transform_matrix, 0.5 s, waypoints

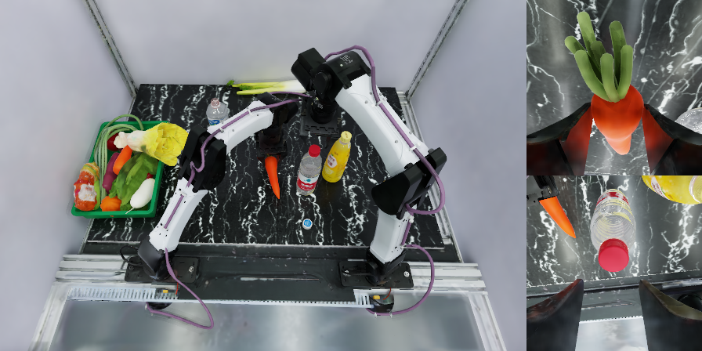R 287 -121 268, 29 -4 -96, -11 -99 1, 49. L 361 -4 63, 15 4 -99, 12 -99 -2, 41. Camera -198 8 884, 52 1 -85, 2 -100 0
right matrix: 0.952 -0.110 0.287 0.287 -0.102 -0.994 -0.043 -0.121 0.290 0.011 -0.957 0.268; gripper: 0.049
left matrix: 0.981 0.121 0.154 0.361 0.116 -0.992 0.041 -0.004 0.158 -0.022 -0.987 0.063; gripper: 0.041

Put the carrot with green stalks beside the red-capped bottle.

right matrix: 0.952 -0.110 0.286 0.287 -0.102 -0.994 -0.044 -0.121 0.289 0.012 -0.957 0.268; gripper: 0.050
left matrix: 0.971 0.130 0.202 0.371 0.126 -0.991 0.034 -0.019 0.205 -0.007 -0.979 0.045; gripper: 0.000
